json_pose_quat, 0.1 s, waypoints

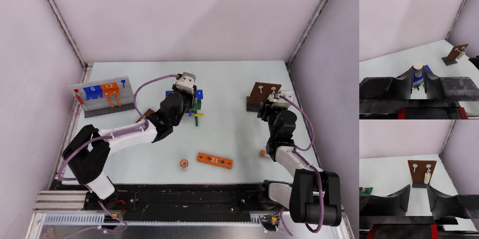R 361 -339 174, 99 -8 -13, -8 -100 1, 48. L 381 -17 258, 92 -38 -5, -38 -92 0, 23. Camera -179 16 960, 51 2 -86, 1 -100 -1
{"right": {"position": [0.361, -0.339, 0.174], "rotation": [0.030, 0.750, -0.028, 0.660], "gripper": 0.048}, "left": {"position": [0.381, -0.017, 0.258], "rotation": [0.134, 0.710, -0.142, 0.677], "gripper": 0.023}}

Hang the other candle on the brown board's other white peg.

{"right": {"position": [0.320, -0.269, 0.204], "rotation": [-0.086, 0.773, 0.119, 0.618]}, "left": {"position": [0.381, -0.017, 0.283], "rotation": [0.134, 0.710, -0.140, 0.677], "gripper": 0.000}}
